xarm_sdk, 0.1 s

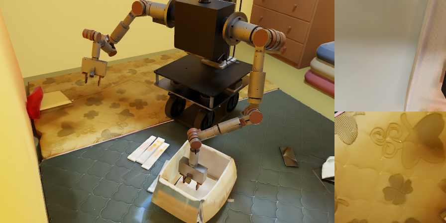R 460 -451 359, 29 -1 -96, 61 -77 20, 72. L 462 346 37, 0 -3 -100, 12 -99 3, 72. Camera 1320 938 1210, -62 -55 -56, -66 75 0
right.set_servo_cartesian([459.8, -451.5, 359.3, 168.4, -12.7, 41.2])
right.set_gripper_position(850)
left.set_servo_cartesian([461.8, 345.9, 36.7, 178.0, 0.2, 7.2])
left.set_gripper_position(844)

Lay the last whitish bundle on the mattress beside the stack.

right.set_gripper_position(843)
left.set_servo_cartesian([457.4, 346.8, 34.8, 178.0, 0.0, 7.2])
left.set_gripper_position(848)
